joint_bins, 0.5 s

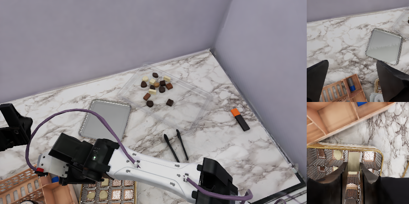R joints 54 134 123 -46 -13 -19, 315 157 110, 13 57 -81, 97 -25 -1, 19. L joints -6 84 88 -29 5 2, 434 251 336, 89 -18 -42, -19 -98 1, 87. Camera 122 -9 765, 50 -18 -85, -33 -94 0

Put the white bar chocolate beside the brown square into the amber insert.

128 127 126 130 128 129 22 128 128 128 128 128 128 255
